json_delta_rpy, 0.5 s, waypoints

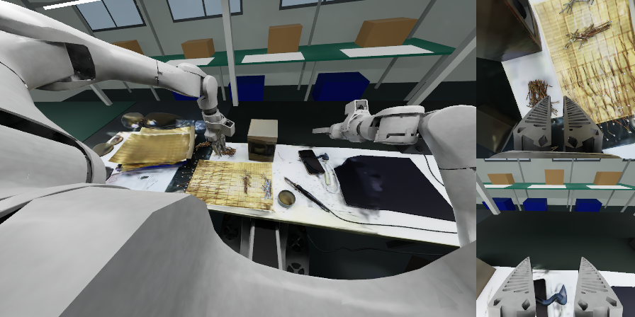R 459 -275 132, 76 1 -65, 2 -100 0, 119. L 346 248 61, 1 0 -100, -96 29 -1, 32. Base. Head 11 49. Camera -122 37 569, 64 17 -75, 16 -98 -9

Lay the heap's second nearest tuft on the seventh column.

{"right": {"position": {"x": 0.2, "y": -0.1, "z": 0.0}, "grip": 1.00}, "left": {"position": {"x": 38.0, "y": 43.9, "z": -2.2}, "rotation": {"roll": 0.2, "pitch": 0.0, "yaw": 20.3}, "grip": 0.27}, "base": {"forward": -0.1, "left": 0.1, "turn_left": 0.0}, "head": {"pan": 0.0, "tilt": -0.2}}
